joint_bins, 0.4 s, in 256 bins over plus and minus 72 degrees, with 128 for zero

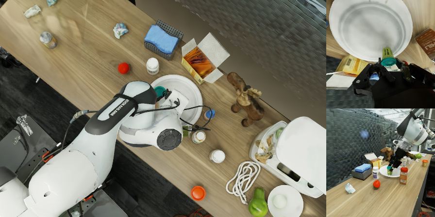R joints -32 19 26 -125 47 150 -101, 614 -4 59, 32 45 -83, -80 60 1, 50. Camera 451 -186 1212, 11 11 -99, 72 -69 0

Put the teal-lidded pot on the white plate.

128 128 128 128 127 128 130 202
